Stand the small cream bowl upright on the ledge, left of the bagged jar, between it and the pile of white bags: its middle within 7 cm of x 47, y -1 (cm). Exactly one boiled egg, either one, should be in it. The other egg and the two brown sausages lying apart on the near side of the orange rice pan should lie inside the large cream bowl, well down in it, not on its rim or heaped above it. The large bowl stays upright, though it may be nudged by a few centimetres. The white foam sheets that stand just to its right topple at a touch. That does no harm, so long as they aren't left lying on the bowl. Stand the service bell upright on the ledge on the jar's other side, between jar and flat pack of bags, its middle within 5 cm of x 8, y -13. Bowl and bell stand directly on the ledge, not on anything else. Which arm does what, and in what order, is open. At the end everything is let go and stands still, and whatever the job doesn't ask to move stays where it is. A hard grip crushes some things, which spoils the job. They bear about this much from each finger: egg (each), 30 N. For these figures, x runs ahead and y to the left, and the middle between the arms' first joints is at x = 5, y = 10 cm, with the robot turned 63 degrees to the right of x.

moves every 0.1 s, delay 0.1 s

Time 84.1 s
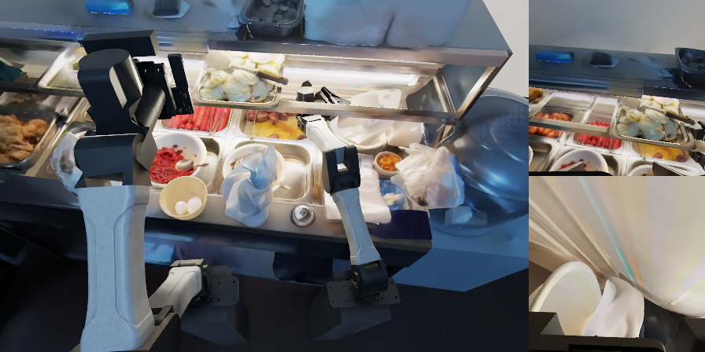C557 R575693454580511558521403489040 L451593363496521598600498504074

hold
hold
R500498500502500499490
R500495501503500498490
R499490501503500495490
R498487500501500493481
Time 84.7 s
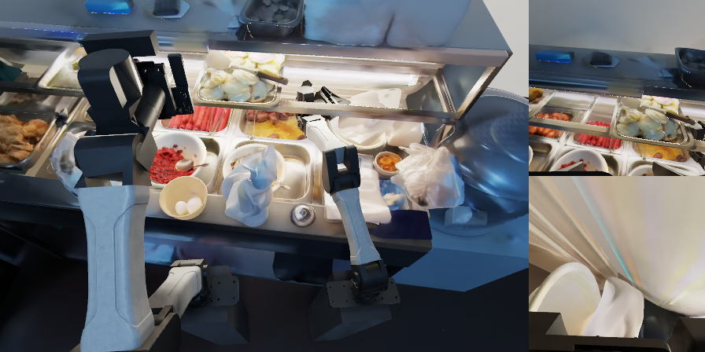C557 R575692454580510559521403488035 L451593363496521598600498504074

R496485498498500490481
R495487495494500488484
R496492494491500487490
R494493496490499487491
R495495496491499490500
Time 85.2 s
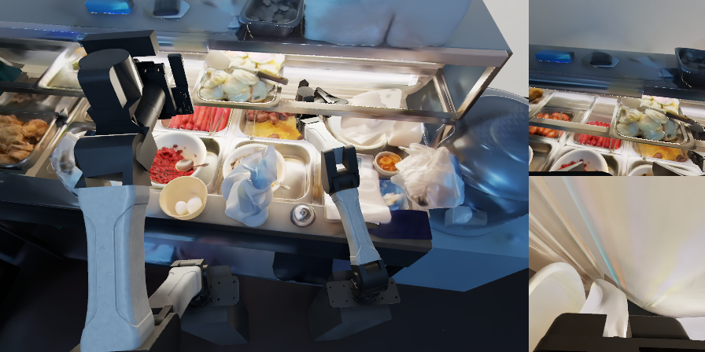C557 R573687454581503559509401492000 L451593363496521598600498504074

R496496498493499492500
R495497499496498495500
R496498500499498497500
R496500501500497499500
R496500501
